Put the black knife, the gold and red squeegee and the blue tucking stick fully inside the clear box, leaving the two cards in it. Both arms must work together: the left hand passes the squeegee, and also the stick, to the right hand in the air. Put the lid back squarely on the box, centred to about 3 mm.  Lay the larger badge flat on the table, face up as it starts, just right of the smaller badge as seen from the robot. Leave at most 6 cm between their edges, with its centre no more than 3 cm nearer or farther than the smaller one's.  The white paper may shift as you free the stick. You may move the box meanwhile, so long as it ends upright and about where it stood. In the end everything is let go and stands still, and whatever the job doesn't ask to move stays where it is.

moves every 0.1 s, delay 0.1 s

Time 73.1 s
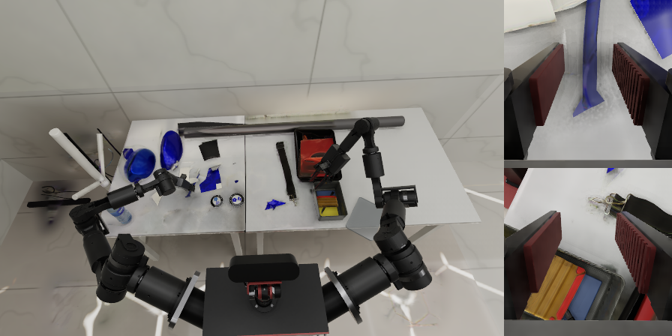C557 R570783407460590480457501590042e632749369 L407820426509594532596500473037e337728347

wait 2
L500501501
L500502502
L501502502500501500500
L501502501
hold
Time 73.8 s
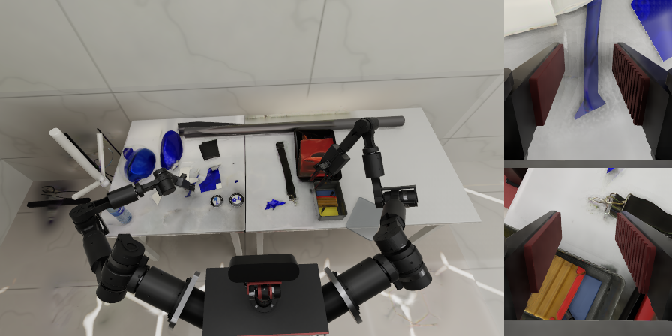C557 R570783407460590480457501590042e632749369 L407820427509594532596500472037e337728347

L500502500
L500503500
L500503500
L500503500
L500503500
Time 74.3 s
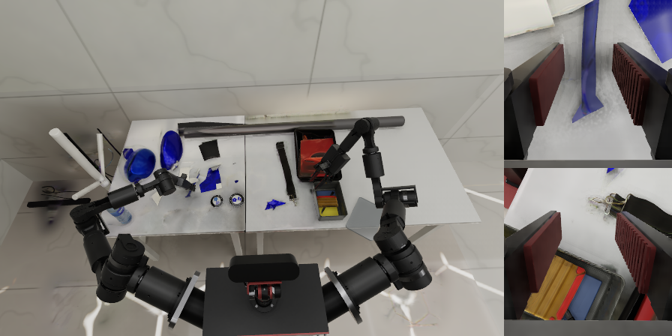C557 R570783407460590480457501590042e632749369 L408821427510594532596500472037e337728347

L500502500
L500502500
L500503500
L500503500
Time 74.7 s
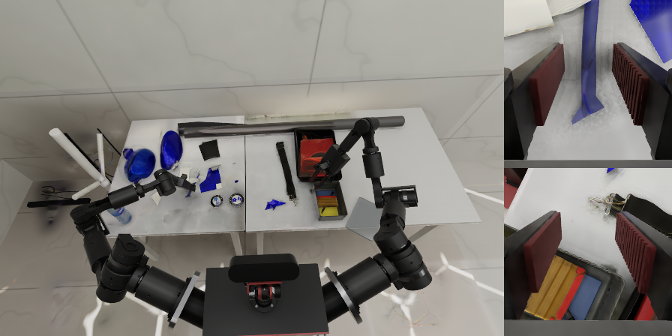C557 R570783407460590480457501590042e632749369 L408822427510594532596500472037e337728347

L500503500
L500503500
L500503500
hold
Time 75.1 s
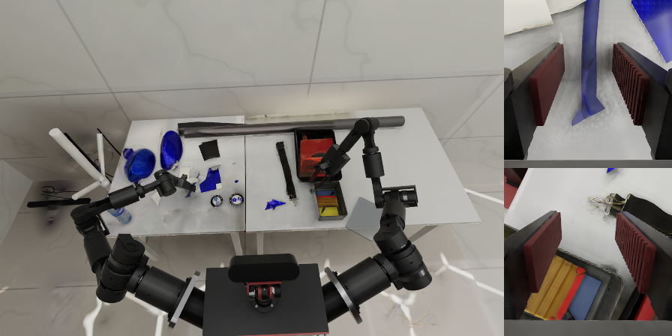C557 R570783407460590480457501590042e632749369 L408822427510594532596500472037e337729347

L500500500
hold
L499500500
L499499499
hold
L500500500500500500494
L500500500500500500494
L500500500500500500488
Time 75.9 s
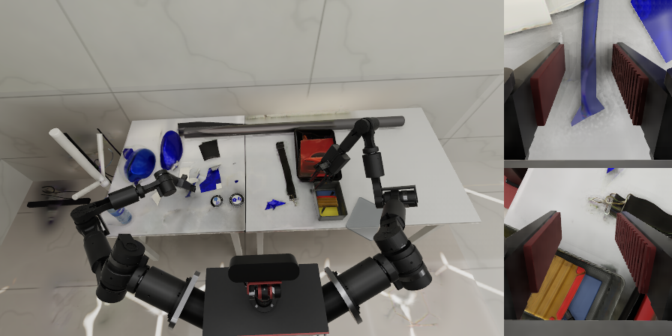C557 R570783407460590480457501590042e632749369 L408822427510594532596500472034e337729347

L500500500500500500488
L500500500500500500488
L500500500500500500488
L500500500500500500490
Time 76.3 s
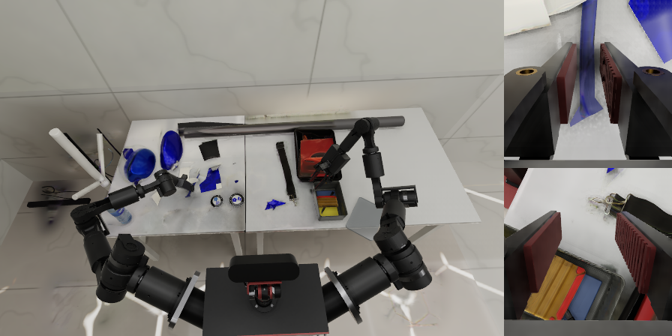C557 R570783407460590480457501590042e632749369 L408822427510594533596500471016e337729347

L500500500500500500492
L500500500500500500493
L500500500500500500495
L500500500500500500495
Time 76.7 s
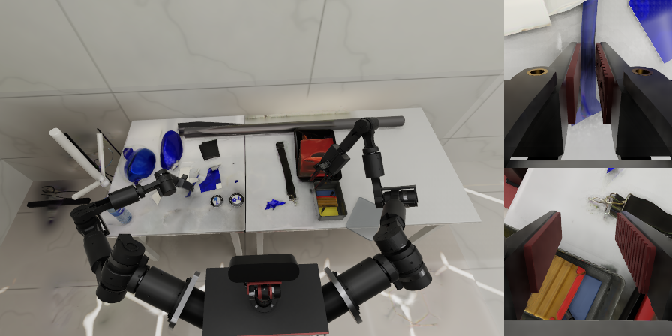C557 R570783407460590480457501590042e632749369 L408822427510594533596500471012e337729347

L498499495500500500504
L496497491
L494497488
L494497487
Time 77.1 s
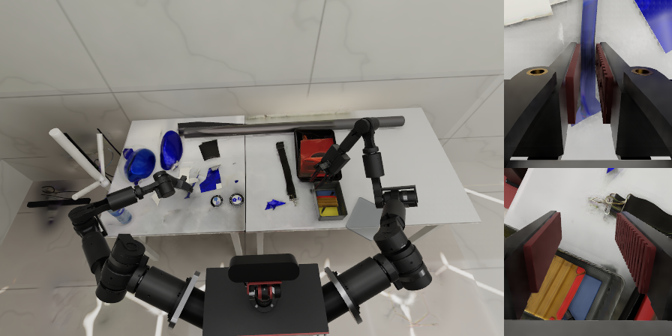C557 R570783407460590480457501590042e632749369 L407822426510594532596500472012e336728346

L494497487
L494497488
L493497488
L495498491
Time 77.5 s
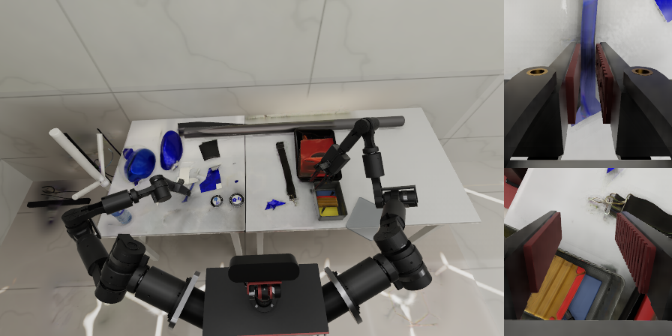C557 R570783407460590480457501590042e632749369 L405821419510594532596500472012e332726342

L495499491
L495498489
L494497488
L494497488
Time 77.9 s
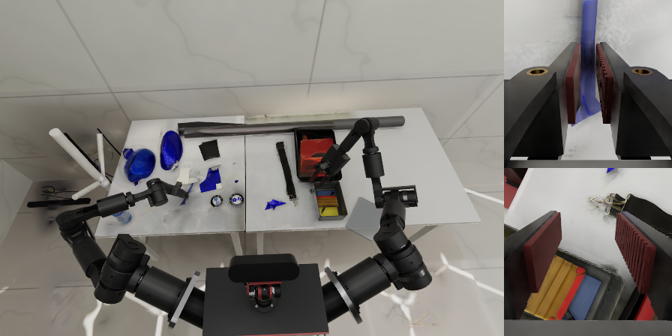C557 R570783407460590480457501590042e632749369 L403820415510594532596500472012e329723339

L494497488
L496498491
L518485496500505498500e502505501
L539471499500511495500e507508509
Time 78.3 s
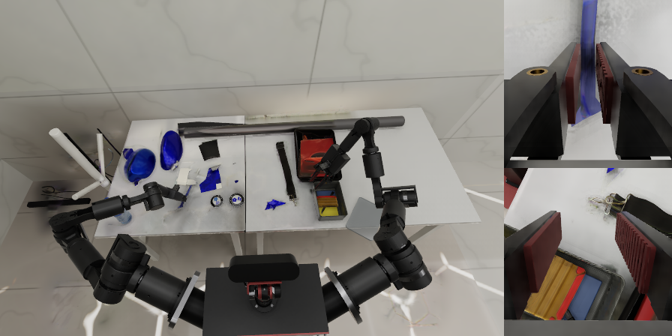C557 R570783407460590480457501590042e632749369 L401819410510594532596500471012e327721336

L529480500500507496500
L509494501
hold
hold
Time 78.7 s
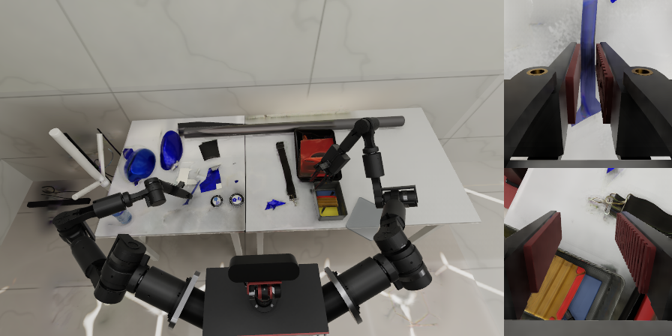C557 R570783407460590480457501590042e632749369 L411812411517594531593496463012e329723338

hold
L505500501e503502503
L521500505499502498500e512509512
L544499510498506496500e525517524
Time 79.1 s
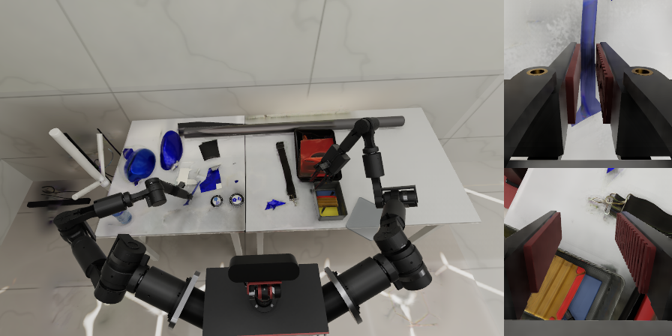C557 R570783407460590480457501590042e632749369 L412813411517594530593496463012e331724340

L566495513498508496500e539522536
L584489512499511496500e554520545
L598482508499515497500e566513548
L605475502500517499500e577504549
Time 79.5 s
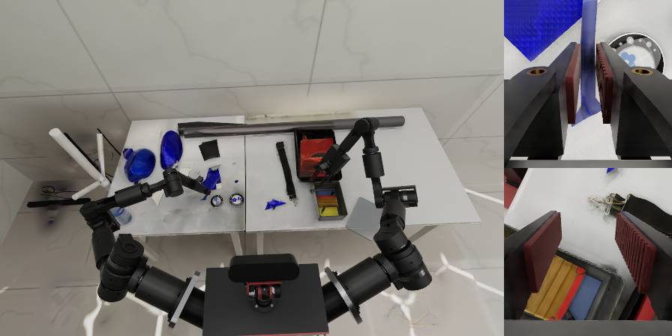C557 R570783407460590480457501590042e632749369 L440810416525593525586490451012e347731354

L606467496501518500500e583493544
L599462489503518502500e583483536
L587461484504517503500e578477526
L572464483505515504500e568474517
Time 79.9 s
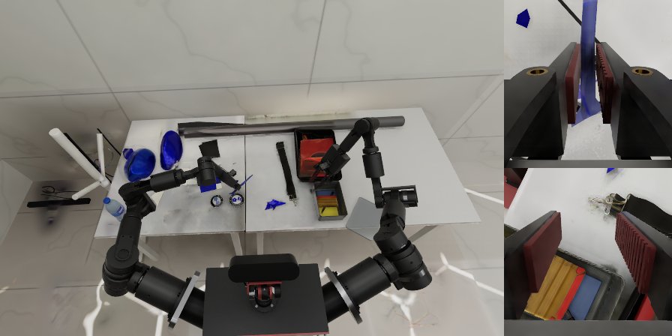C557 R570783407460590480457501590042e632749369 L480797415529594520571493430012e378728372

L554471484504512504500e554477509
L533481489503508502500e533485504
L514492496e513494501
L503498499
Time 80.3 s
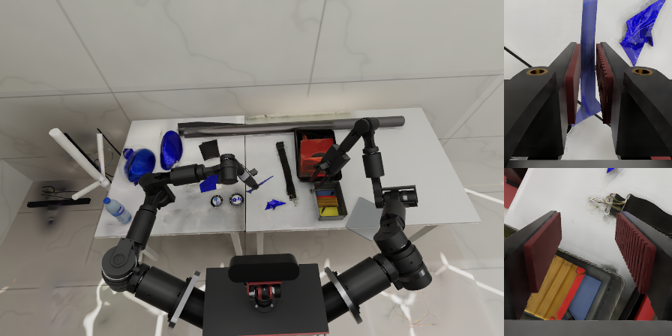C557 R570783407460590480457501590042e632749369 L499787410528594520561499420012e397720376

hold
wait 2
R492499503e495498503
R472499510499500502500e481495509
R447499518498499504500e465490516
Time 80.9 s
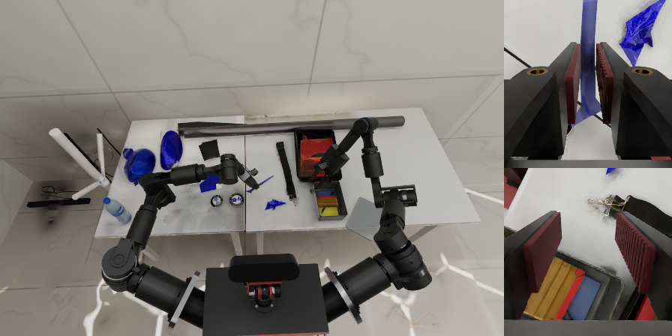C557 R567783408460589480457501590042e629748370 L500787410528594521560500420012e398720376

R427498521498498503500e451482521
R416497519499496500500e441473523
R415498515502495496500e437466520
R421498512504495494500e439463515
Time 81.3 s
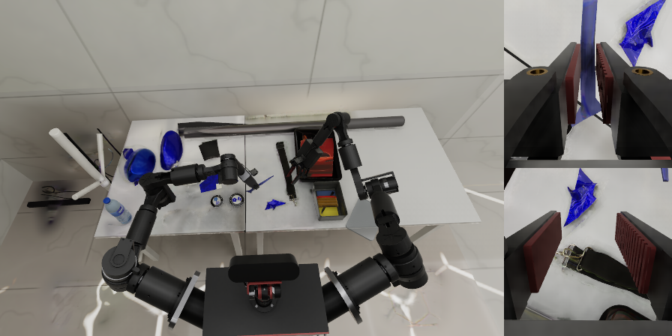C557 R537783416459588477455502589042e610740377 L499787410528594521560500420012e398720376

R435498509506494492500e446462509
R453497507507495493500e458468504
R473497504505497495500e475480501
R489498501e489491500
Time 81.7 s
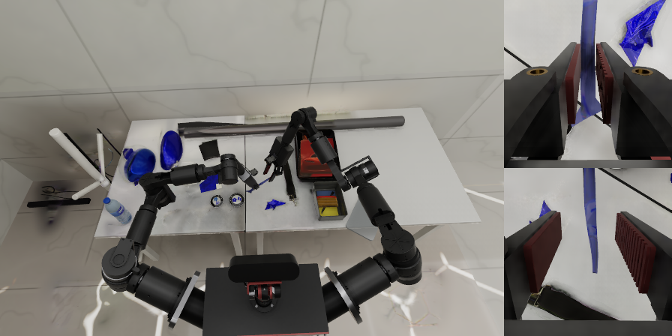C557 R514782419468593482449499586042e591728380 L499787410528594521560500420012e398720376

R497499500
hold
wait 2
R498510498e500506498
R493529494e500517495
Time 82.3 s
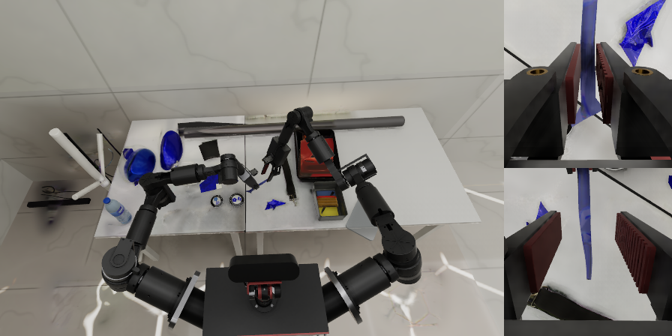C557 R512782419470594483448499586042e588726380 L499787410528594521560500420012e398720376

R492534492500499500500e500520494
R497519494e500511496
R499505498
hold
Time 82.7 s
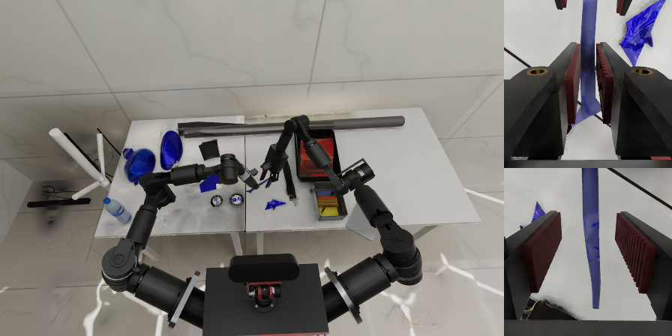C557 R510792417471594482448500585042e588731378 L499787410528594521560500420012e398720376

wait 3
R500500500500500500495
R500500500500500500495
R500500500500500500490
R500500500500500500490
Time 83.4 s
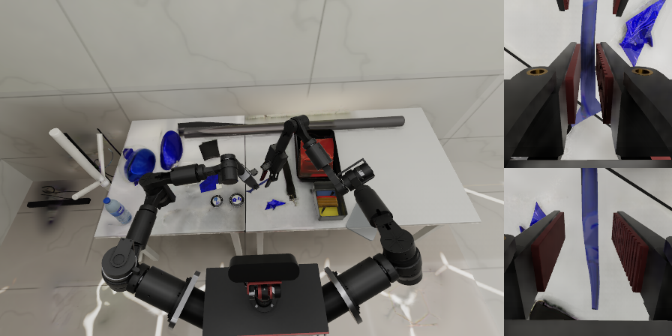C557 R510792417471594482448500585036e588731378 L499787410528594521560500420012e398720376

R500499500500500500490
R500499500500500500490
R500500500500500500490
R500500500500500500490
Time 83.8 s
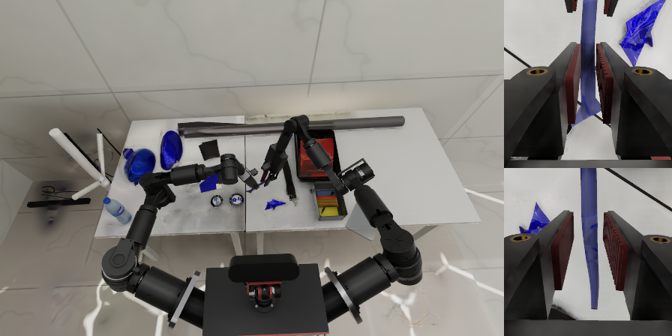C557 R510792417471594483448499585020e588731378 L499787410528594521560500420012e398720376

R500500500500500500492
R500500500500500500493
R501500500500500500494
R500500500500500500495
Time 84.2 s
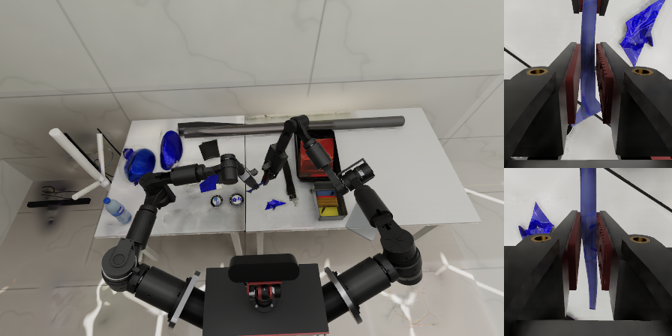C557 R510792417471594483447499585011e588731378 L499787410528594521560500420012e398720376

R500500500499500500495
R500500500499500500495
R500500500500500500505
hold
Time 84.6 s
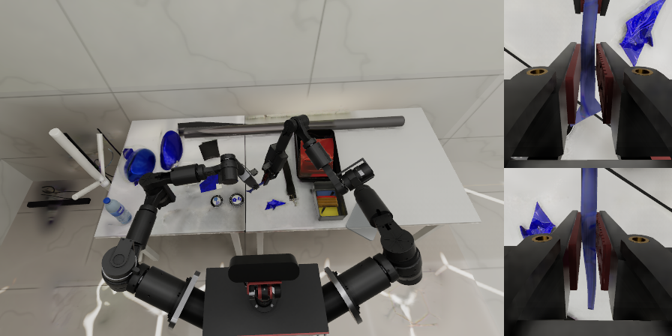C557 R510792417471594482447500585010e588731378 L499787410528594521560500420012e398720376

hold
hold
L500500500500499500529
L500500500500499500529
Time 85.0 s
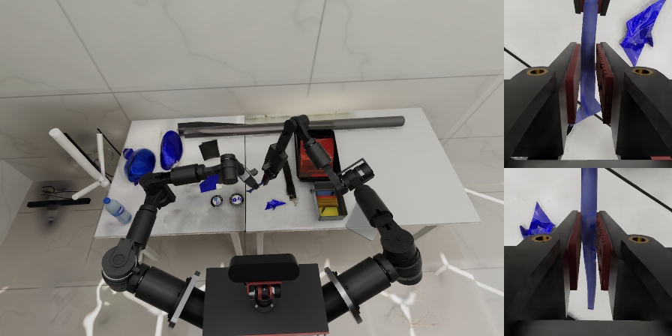C557 R510792417471594482447500585010e588731378 L499787410528594521561500420014e398720376

L500500500500501501522
L500500500500501500505
hold
hold
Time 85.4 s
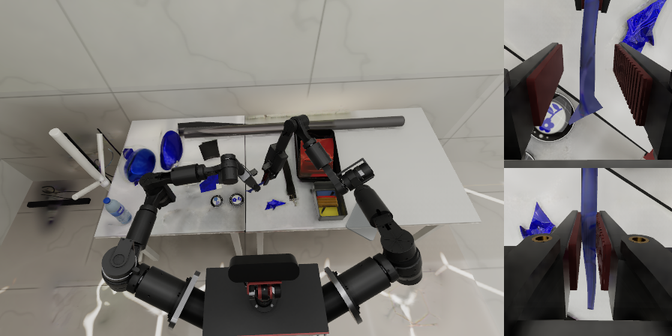C557 R510792417471594482447500585010e588731378 L499788410527594520561500420039e398720376

hold
R502498502 L498495499
R505495503 L496489498
R506494504 L495487497
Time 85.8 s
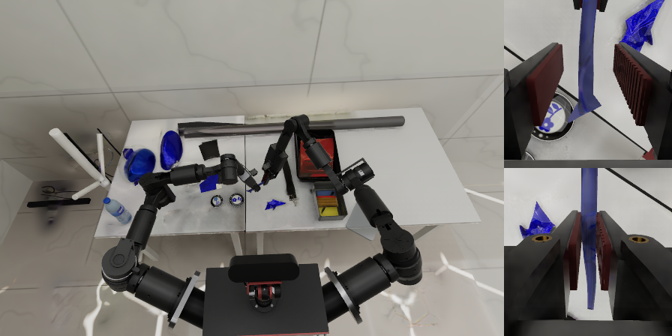C557 R510791417471594482447500585010e588731378 L499787409527594520560500420039e398720376

R506494504 L495487497
R505494504 L495488497
R522483499500494502500 L482479487
R539471494501488503500 L469470477
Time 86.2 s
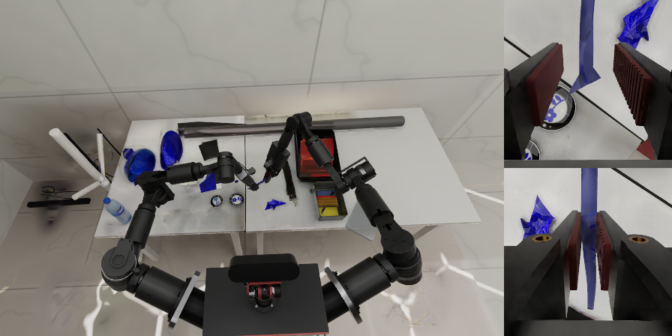C557 R514788418471594482445499584010e590729379 L496781407527594520560500420039e395718377

R527481497500493501500 L479480487
R509495500 L494494498
hold
hold
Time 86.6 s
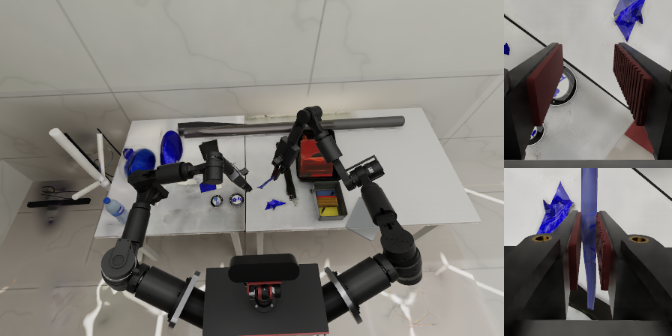C557 R522782418470593479438498579010e597728381 L489774402528594520560500420039e389715377

hold
R510504502500499501500e510504500
R537514504501496501500e531511498
R572525504501493501500e556517495
R600531498501489500500e576517488
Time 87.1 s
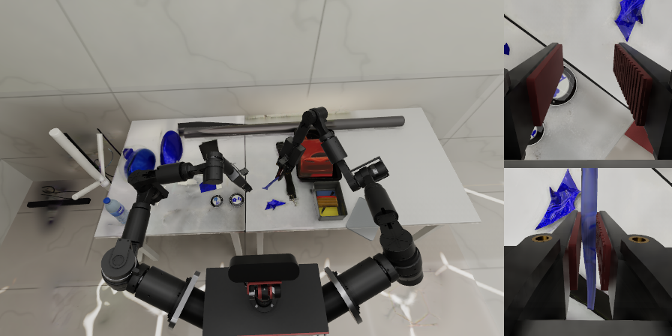C557 R532785419470593479434496575010e605730380 L489774402528594520560500420039e389715377

R616531489501486499500e585511480
R618526478500485497500e584503474
R610520470499486495500e575495472
R585512469498487495500e557490475
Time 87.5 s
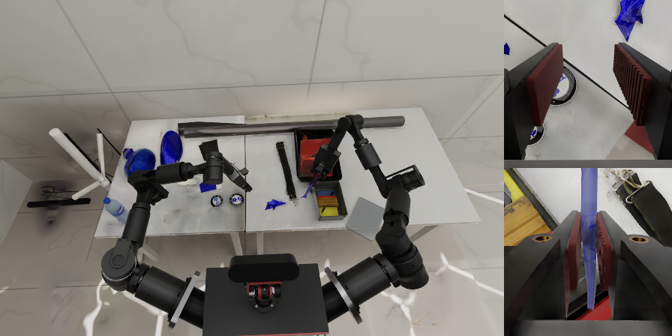C557 R572796415475594475420495560010e634735374 L489774402528594520560500420039e389715377

R553507478499492497500e534491483
R521503491499497499500e514497492
R505500498
hold
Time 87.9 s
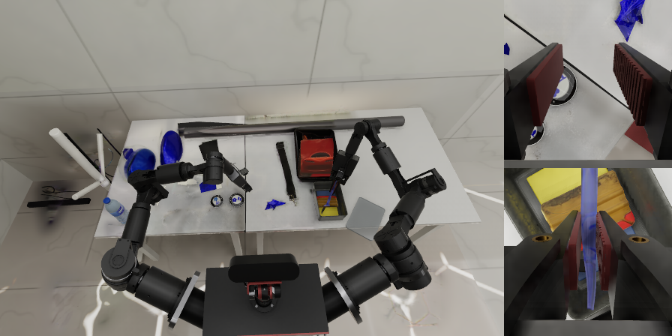C557 R596799407483594470413500549010e650732368 L489774402528594520560500420039e389715377

hold
hold
R500506500
R500512500
R500514500
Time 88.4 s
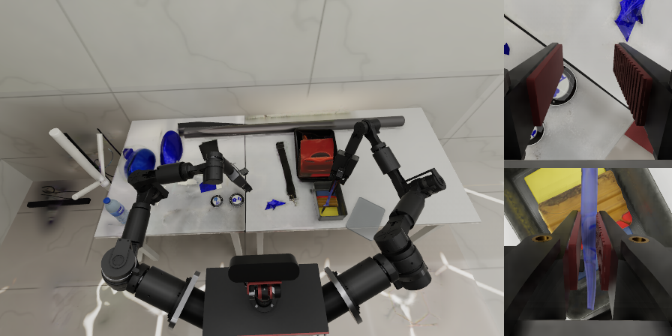C557 R596800407483594471412499548010e650732368 L489774402528594520560500420039e389715377

R501515500
R500515500
R500508499
R500508499
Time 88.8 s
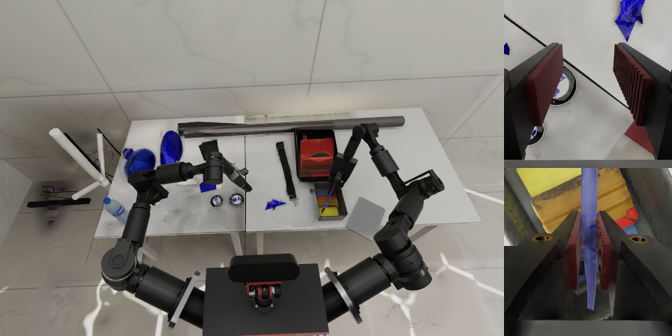C557 R596805408483594471412499548010e650734367 L489774402528594520560500420039e389715377

R500512500
R500515500
R500515500
R500514499
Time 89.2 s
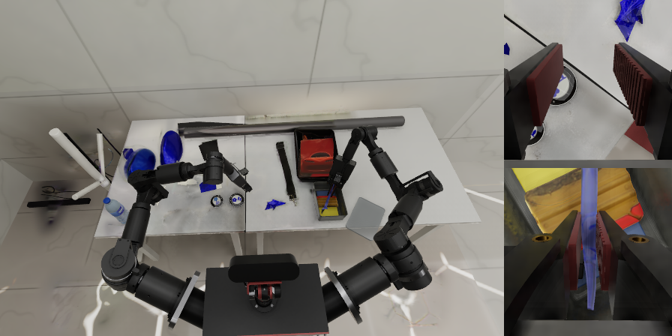C557 R596811408483594471412499548010e650736366 L489774402528594520560500420039e389715377

R500508499
R500508500
R500511500
R500507499500500500518
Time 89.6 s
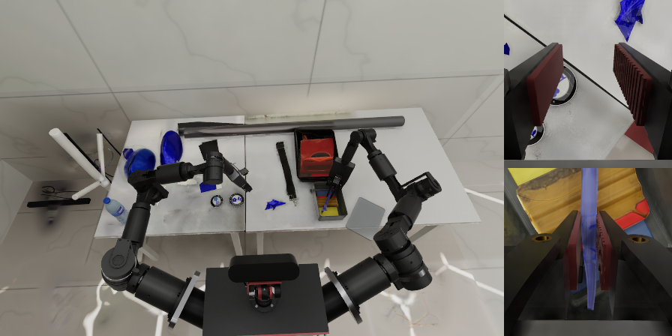C557 R596815408483594471412499548010e649738366 L489774402528594520560500420039e389715377

R500502499500500500518
R500500500500500500515
hold
hold
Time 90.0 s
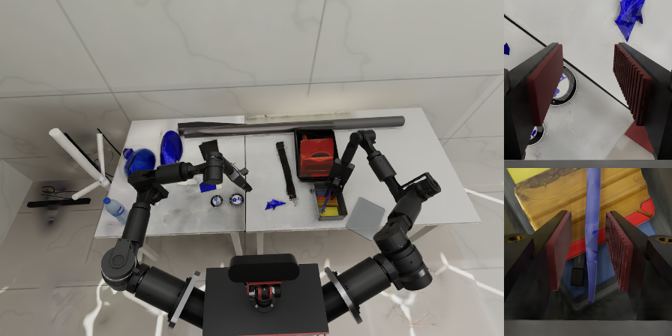C557 R596816407483594470413499548027e649738365 L489774402528594520560500420039e389715377

hold
hold
R500481500
R500461500
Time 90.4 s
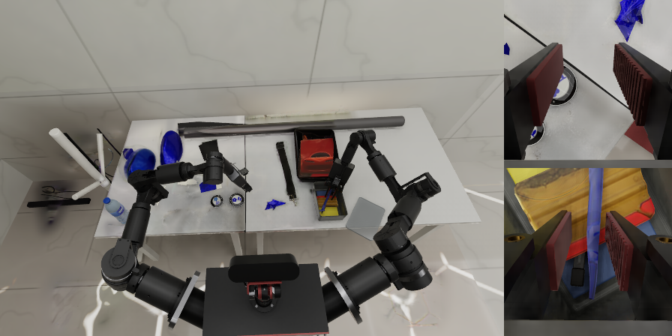C557 R596815407483594470413500549027e650738365 L489774402528594520560500420039e389715377

R507459493498503502500
R514465484495506504500
R521469477492508506500
R525472474491509506500
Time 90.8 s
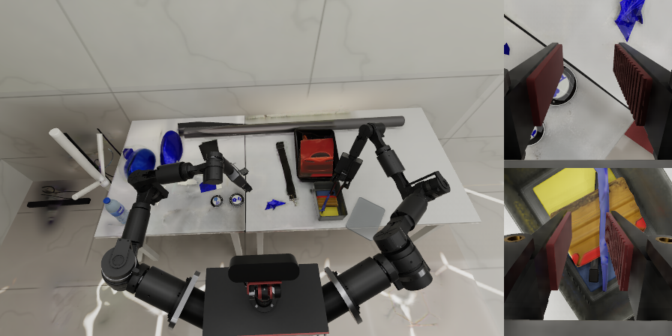C557 R599800402477591466416499554027e655732364 L489774402528594520560500420039e389715377

R525473472490509506500
R525473471490509507500
R525473471490510507500
R526474471490510506500
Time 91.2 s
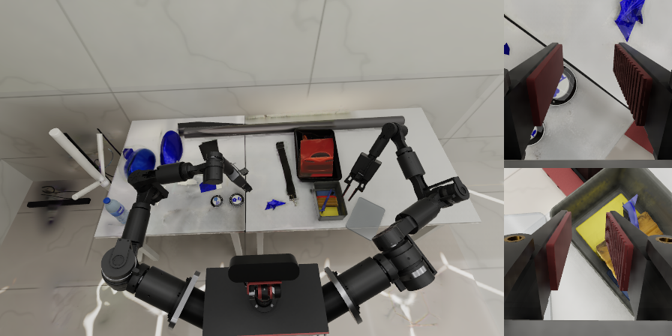C557 R609788391464583457424500565027e666729357 L489774402528594520560500420039e389715377

R516486484495506503500
R506497496
hold
hold
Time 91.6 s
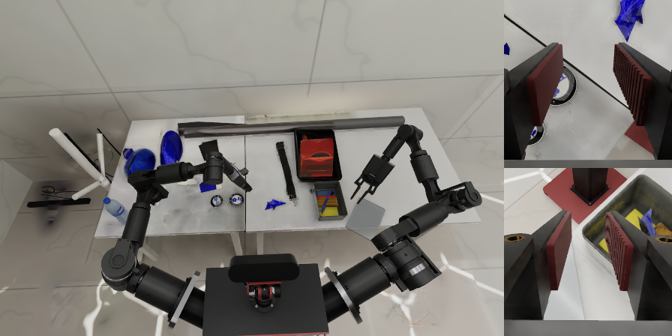C557 R615783385457578455429501570027e672727351 L489774402528594520560500420039e389715377

hold
R499501498498502501500e499503499
R495505494493508505500e499513495
R492510489485517509500e499526487
R492514485478525513500e499538478
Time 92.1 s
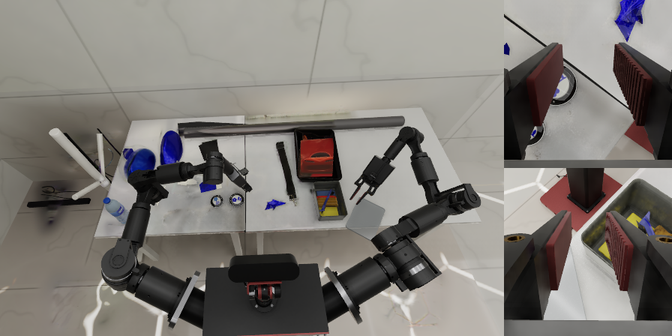C557 R614784384450573453435504576027e672731349 L489774402528594520560500420039e389715377

R496517483473531516500e498546468
R503520482468536518500e497549458
R513522481464540520500e495550448
R525524478463543520500e493547439
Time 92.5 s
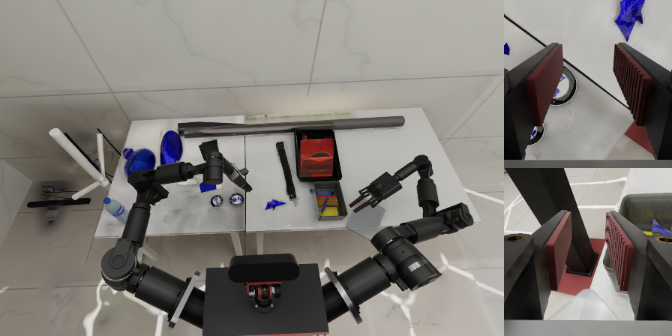C557 R614791377416538462473531591027e671748335 L489774402528594520560500420039e389715377

R536526474463544520500e492541433
R546529468465543520500e488534432
R552529462468540519500e487525436
R552526457472537516500e486517441
